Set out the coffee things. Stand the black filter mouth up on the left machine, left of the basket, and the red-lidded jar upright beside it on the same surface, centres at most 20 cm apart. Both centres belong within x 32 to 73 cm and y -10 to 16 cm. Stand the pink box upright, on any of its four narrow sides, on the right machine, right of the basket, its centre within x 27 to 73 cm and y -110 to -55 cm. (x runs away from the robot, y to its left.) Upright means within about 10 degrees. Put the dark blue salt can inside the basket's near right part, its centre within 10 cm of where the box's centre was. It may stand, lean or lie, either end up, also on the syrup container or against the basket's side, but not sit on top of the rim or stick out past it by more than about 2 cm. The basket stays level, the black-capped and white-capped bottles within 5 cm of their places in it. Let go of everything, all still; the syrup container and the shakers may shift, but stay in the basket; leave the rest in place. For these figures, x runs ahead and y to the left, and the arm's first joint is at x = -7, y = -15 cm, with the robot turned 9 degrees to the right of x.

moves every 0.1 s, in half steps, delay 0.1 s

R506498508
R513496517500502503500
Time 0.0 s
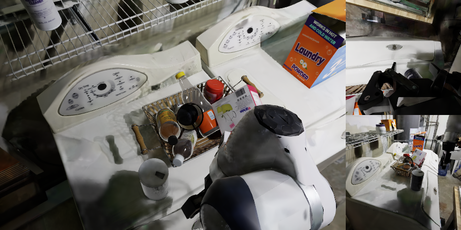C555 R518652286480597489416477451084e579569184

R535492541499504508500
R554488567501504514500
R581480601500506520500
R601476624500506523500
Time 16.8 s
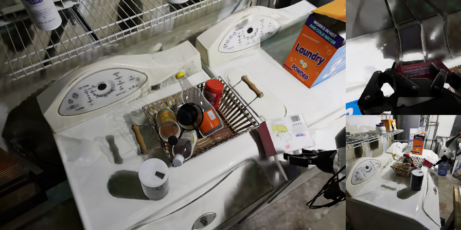C555 R606696343461575553408474469084e602570229

R521494524503500490500
R521494524504498489500
R520494522504498489500
R518496519503500490500
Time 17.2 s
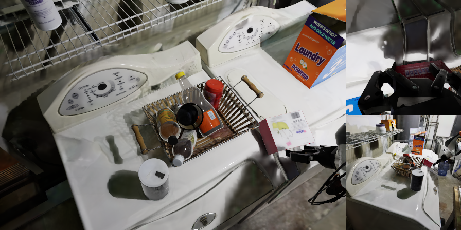C555 R608695346463576553408477468084e602571231

R518496519503500490500
R518494519504500489500
R515494516504500492500e508506501
R513496513504500492500
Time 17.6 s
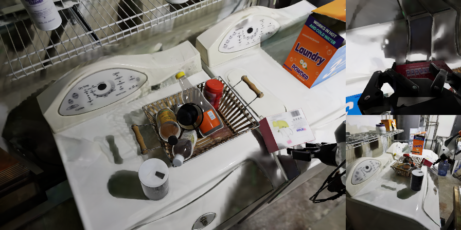C555 R610694348464577553408480466084e602571232

R510498510504502495500
R507498509
R505500509
R505500509
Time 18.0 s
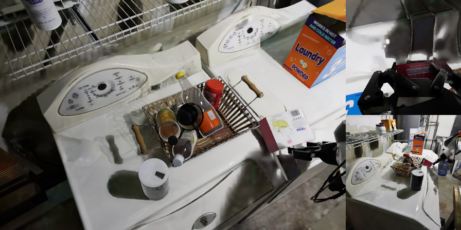C555 R611694348465577553408482466084e603571232

R502500509
R499498506
R498498504
R497498502
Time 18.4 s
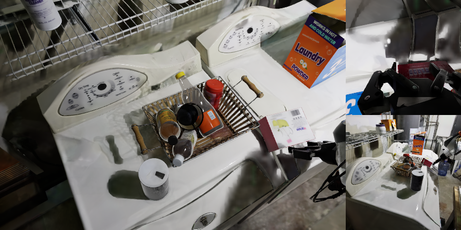C555 R611694349467577554407483467084e604571232

hold
hold
hold
hold
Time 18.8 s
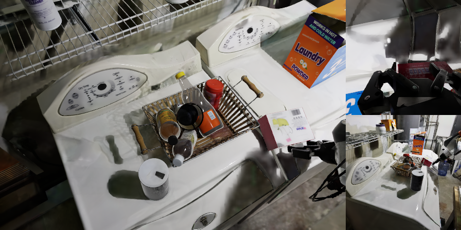C555 R611694350467577555407483467084e604572231

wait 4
R504494489498500497500
R507490479494502492500
R495480468489504486500
R483474455482508481500
R465474449477510477500
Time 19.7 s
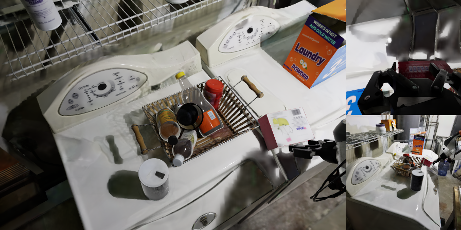C555 R611691349468577555407485467084e601570231

R460478448476512476500
R468496452476512478500
R478510459475510481500
R488520469479510486500
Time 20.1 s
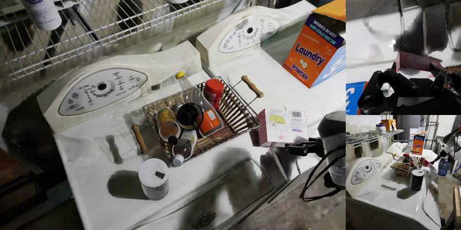C555 R605684347478582552405493470084e585562230

R497516490484510492500
R504512505489508496500
R508508517492508496500
R508502527493508498500
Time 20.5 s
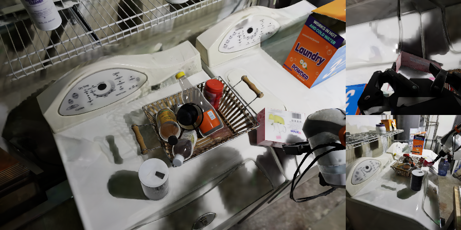C555 R604684346483586548404496474084e575560234

R506502524495506496500
R507502522496504495500
R506502521496502495500e412510556
R506502518e422510550
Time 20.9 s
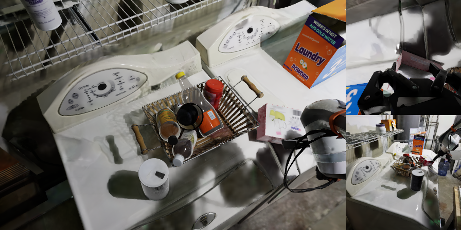C555 R604684350485586548403497477084e567560239

R506500518495502496500
R506500518
R505500519498504497500
R504502515
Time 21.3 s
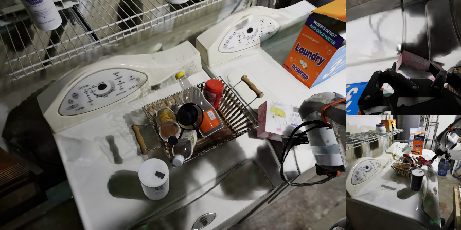C555 R605683353487587548403499477084e560561244

R502506509
R502508503
R501508502
R502506499
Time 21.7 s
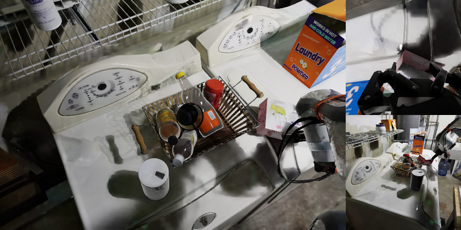C555 R605683355489587548403500478084e557562246

R500506500
R500506500
hold
hold
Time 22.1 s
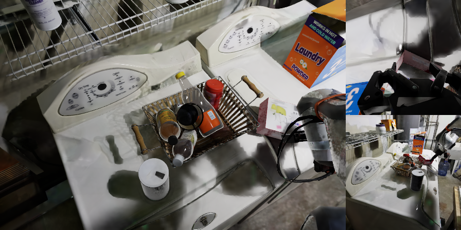C555 R605683355488587548402498479084e556562247

hold
hold
hold
hold
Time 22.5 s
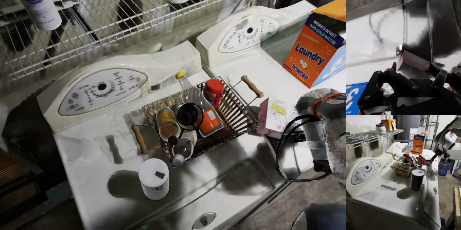C555 R605684355489588547402499479084e555563248

hold
R499498496501504504500
R497500492499508506500
R495500484499520511500
R492502476497530515500
R488504469496536518500
R483508465496538518500
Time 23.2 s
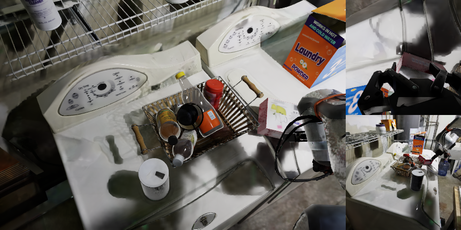C555 R606683354489587547401495487084e555562247

R479512463498538520500e519488462
R478516462496538521500e493492475
R482516464496536518500
R486514465494534515500
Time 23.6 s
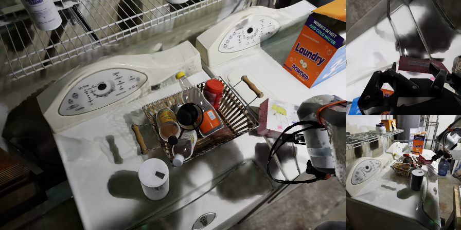C555 R604683350489587549401485505084e555561243

R480506475495526509488
R474496482494520505488
R467488490496512501475
R467486493496508498485
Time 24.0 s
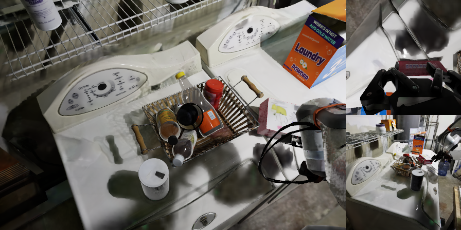C555 R601684348489586549404479516072e551561242

R474488492496506498486
R479490493496506498486
R484492495497506500491
R486494498497506500493
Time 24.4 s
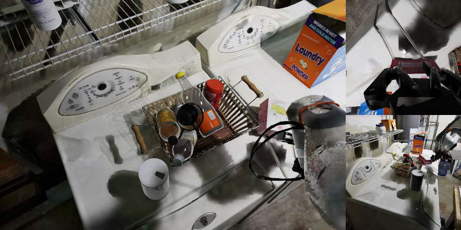C555 R597682349490587549403480517052e543562242

R486494498498506501500
R487494503
R488494507
R492494509
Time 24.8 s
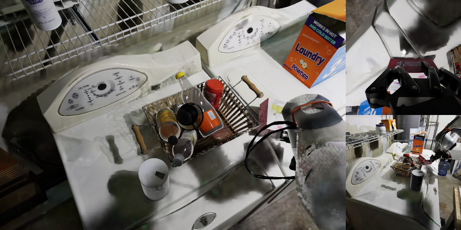C555 R596681349491587549404480518048e541563242

R493494508
R494496505
R496498501
R496500501
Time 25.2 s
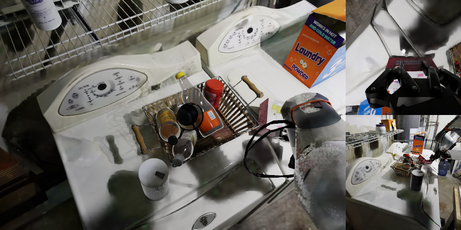C555 R595680350491587549404480518048e540563242

R496500501
R496500501
R496500501
hold
hold
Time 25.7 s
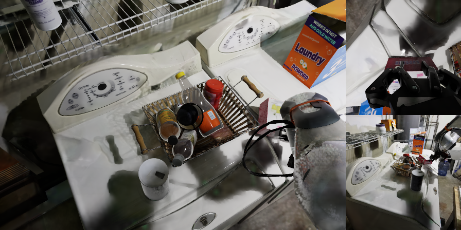C555 R594680350491587549404479519048e540563242

hold
R504500499
R504500499
hold
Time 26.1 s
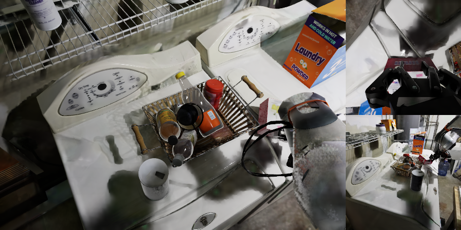C555 R594680350491587548404480520048e540563242

hold
hold
hold
hold
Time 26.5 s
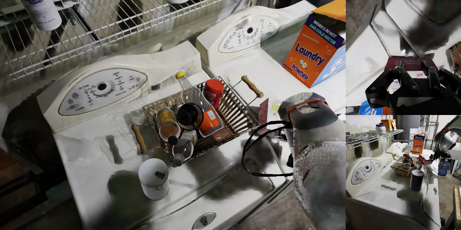C555 R595680350492587548404480520048e540563242

hold
hold
hold
hold
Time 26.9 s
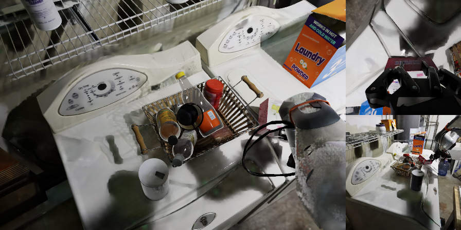C555 R595680351491587549404479520048e541563241

hold
R501502502502496499500
R502504503503494498500
R502502509504494495500
R500498513504494492500
R497494515500496487500
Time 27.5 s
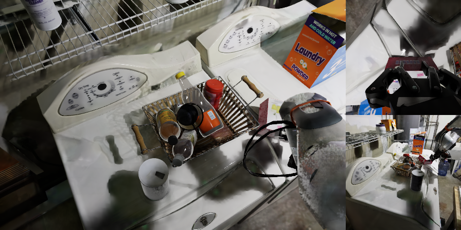C555 R595680351492587549404481518048e542562241

R495488516498498484500
R494482518494500482500
R495476519492502481500
R496472521491504479500
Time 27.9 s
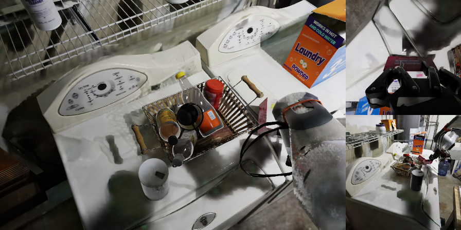C555 R595679352496588548402487516048e540563242

R496472521490504477500
R497468522488504481500
R500466523489504486500
R503466523491504492500
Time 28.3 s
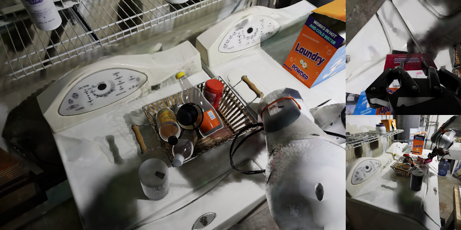C555 R594675356505589545401496517048e532565242

R508466524492504496500
R511470524493502501500
R512470526493502501500
R513470530492502503500
